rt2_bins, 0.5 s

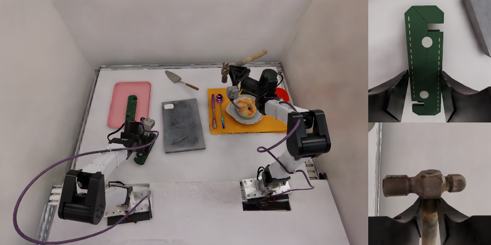R 476 -205 272, 68 73 -6, 9 0 100, 20. L 247 226 50, 47 -24 -85, -47 -88 0, 48. Camera -148 63 954, 49 -4 -87, -11 -99 -2

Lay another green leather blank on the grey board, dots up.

0 128 128 128 128 128 128 255 142 109 154 128 125 101 172
